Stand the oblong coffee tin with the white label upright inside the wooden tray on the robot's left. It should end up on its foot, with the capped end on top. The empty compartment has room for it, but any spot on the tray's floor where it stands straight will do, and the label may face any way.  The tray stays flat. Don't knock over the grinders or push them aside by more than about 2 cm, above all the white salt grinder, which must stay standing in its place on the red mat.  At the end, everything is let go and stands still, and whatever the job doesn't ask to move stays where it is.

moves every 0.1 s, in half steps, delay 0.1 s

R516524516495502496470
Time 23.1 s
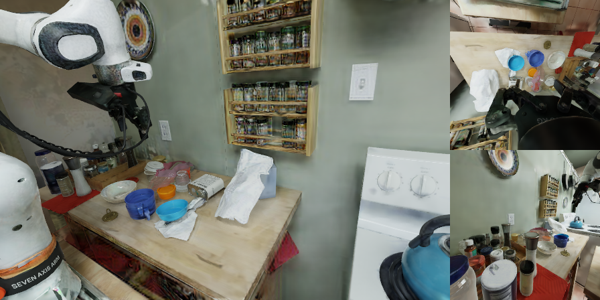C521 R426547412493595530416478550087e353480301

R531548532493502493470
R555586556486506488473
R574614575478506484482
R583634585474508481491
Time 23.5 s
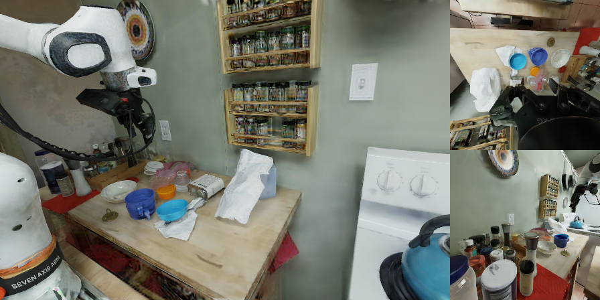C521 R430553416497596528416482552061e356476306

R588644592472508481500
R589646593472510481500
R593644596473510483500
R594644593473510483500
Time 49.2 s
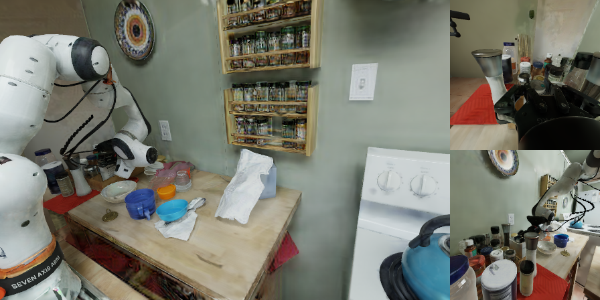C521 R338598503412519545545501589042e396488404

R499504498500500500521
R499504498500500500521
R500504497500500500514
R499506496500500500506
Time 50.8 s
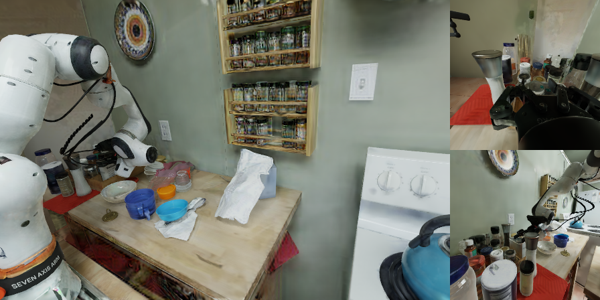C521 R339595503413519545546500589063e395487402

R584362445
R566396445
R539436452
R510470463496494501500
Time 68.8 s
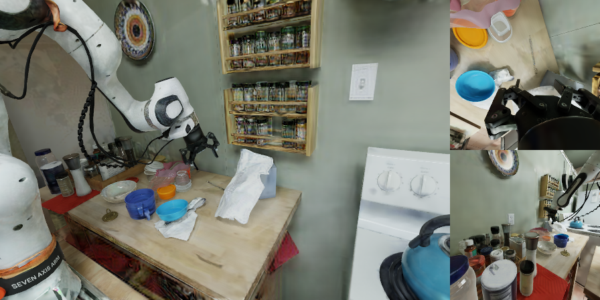C521 R472593453527595515584469544087e395466368

R502496503
R503496505
R503494505
R505496504
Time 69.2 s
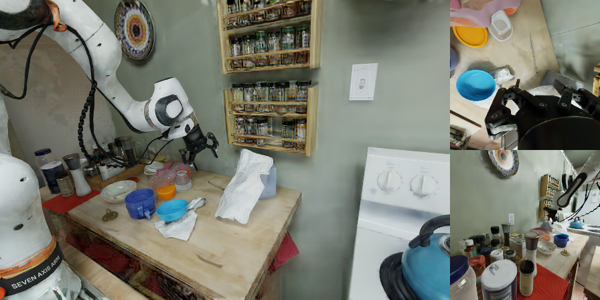C521 R472593453527595514584470544087e395466368

R504498502
hold
hold
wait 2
R499516516500494503460
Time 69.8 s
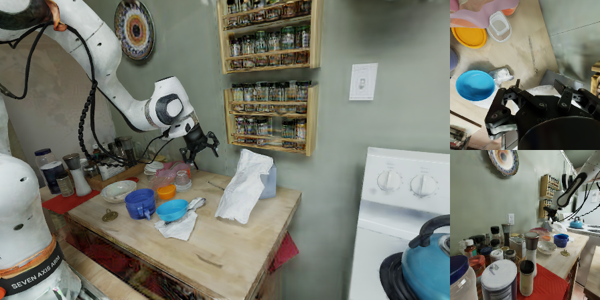C521 R473592453527595514585469544087e395466368

R498530531500490503460
R498552553498482504460
R500570572498478504460
R504570571499480506466
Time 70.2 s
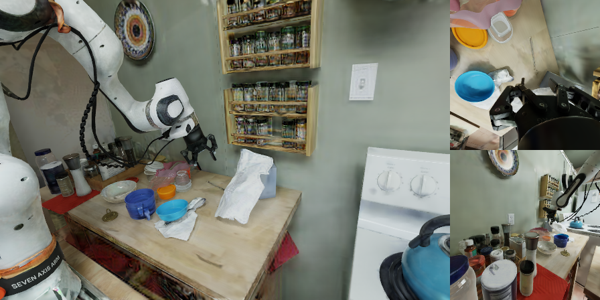C521 R472594455526595513583470547061e396468371

R509576577501478504475
R514580581502476503484
R517570572504478502493
R520578569505478504500
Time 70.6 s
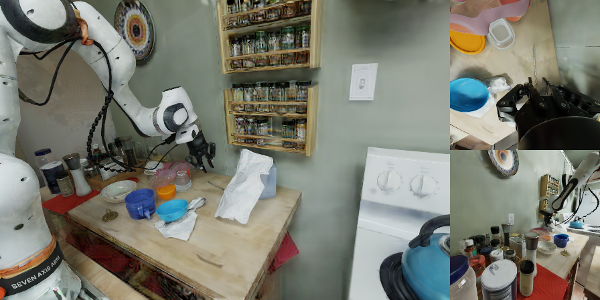C521 R471603464523596513579473556031e401472380

R522586565503478505500
R522578558505480504500
R521580549505486504500
R519580543507490503500
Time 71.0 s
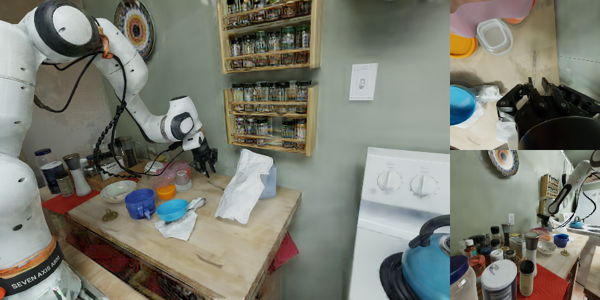C521 R472613471521597514574475563031e406479388

R516572533507494503500
R514566527507494503500
R511556522507496503500
R510550517508496501500
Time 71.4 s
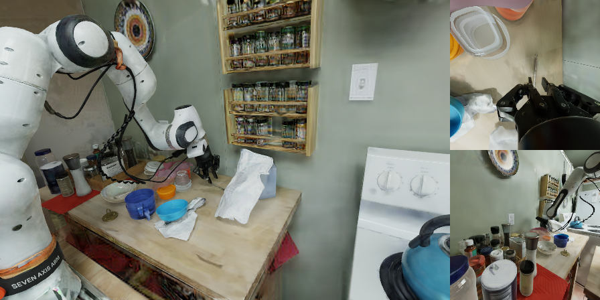C521 R473621474520597514573476564031e410484393

R509540516508496501500
R509532516508496501500
R516524518506498501500
R521518522506498501500
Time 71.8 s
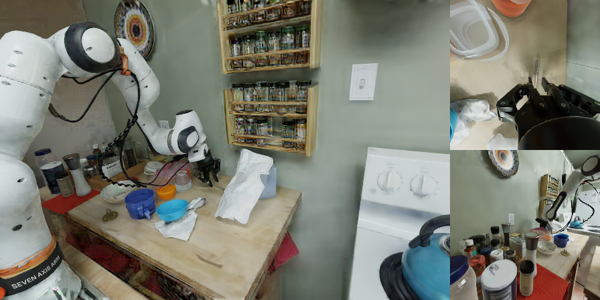C521 R474625474520597514572476565031e412487395

R526514526506498501500
R527514525506498501500
R523516518
R520518515
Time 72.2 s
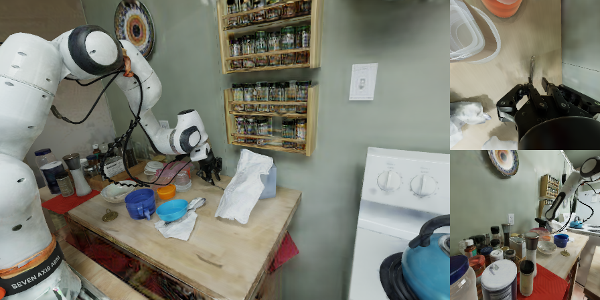C521 R476625477521596516572474564031e412488396

R519518513
R518518514
R519518513502496506500
R519518513502496506500
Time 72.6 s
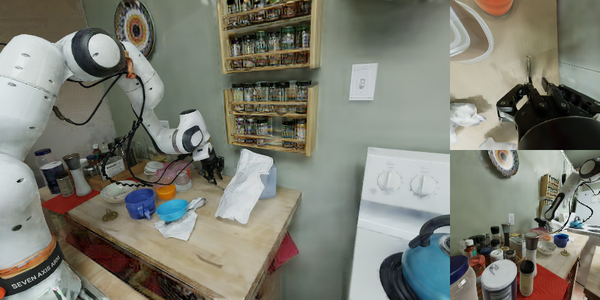C521 R478625479522596516572473564031e413490397

R515518511502498506500
R510518510
R507518510
R503518508503498505500
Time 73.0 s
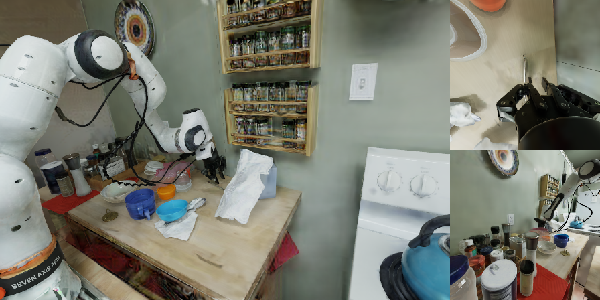C521 R481625480522596516572473564031e414491397

R502518506503498505500
R501518504503496505500
R501518504503496505500
R503514505
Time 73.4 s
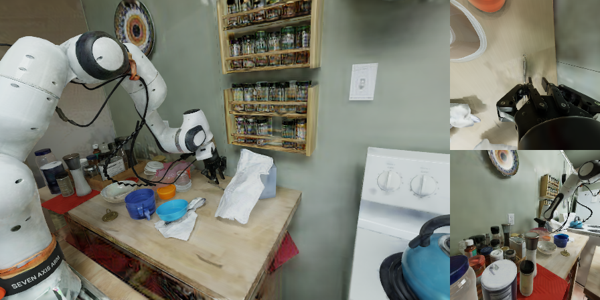C521 R480626480521597516572474564031e415491398

R503510505
R503504505
R501502504
hold
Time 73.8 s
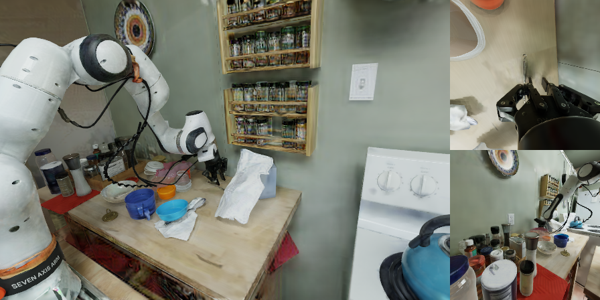C521 R481627480519597517572475565031e417492397

hold
hold
hold
hold
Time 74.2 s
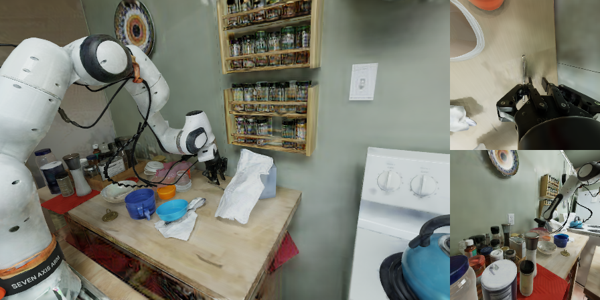C521 R481627481519597518571474565031e417493398

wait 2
R498490497
R498478497
R491468491
R485458486
R470458482497502502500
R455464475492502506500
